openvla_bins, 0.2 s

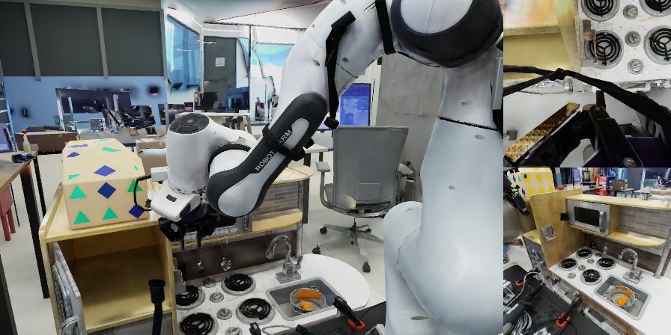R -147 181 818, -11 76 64, 95 -10 28, 36. Camera 787, 0 -96 -26

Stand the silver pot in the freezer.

155 146 149 137 147 135 103
